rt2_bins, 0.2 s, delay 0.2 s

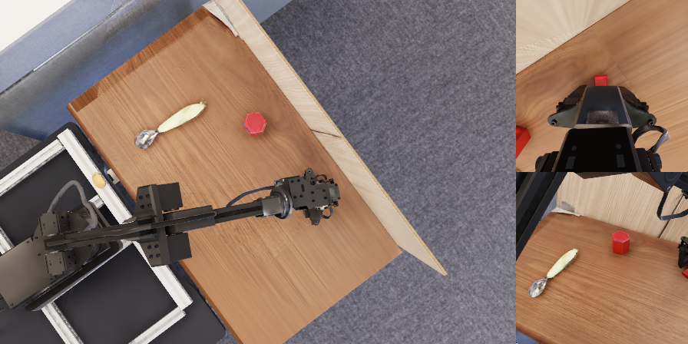R 386 -165 12, -1 1 -100, -44 -90 0, 44. Camera 294 -129 1064, 4 5 -100, 84 -55 0

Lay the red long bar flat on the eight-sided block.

0 128 128 130 130 128 127 77
